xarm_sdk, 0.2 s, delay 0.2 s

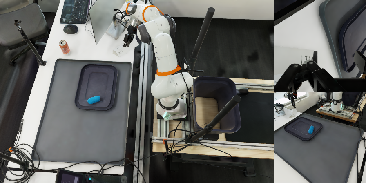R 468 323 112, -64 32 -70, -64 28 71, 66. Camera -618 160 1478, 45 3 -89, 7 -100 0
arm.set_servo_cartesian([468.4, 322.7, 112.5, 134.5, 1.4, -115.0])
arm.set_gripper_position(641)

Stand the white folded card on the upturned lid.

arm.set_servo_cartesian([532.5, 292.6, 103.5, 132.1, -0.4, -126.0])
arm.set_gripper_position(640)
